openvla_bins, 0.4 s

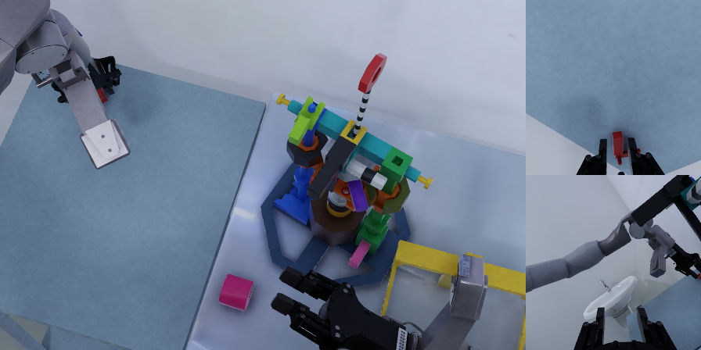R 28 123 881, -87 -49 -7, 21 -49 85, 39. L -228 -114 1153, 6 19 98, -90 44 -3, 24. Camera 1031, 0 -41 -91

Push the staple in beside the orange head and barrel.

128 128 128 128 128 128 142 129 129 129 128 128 128 88
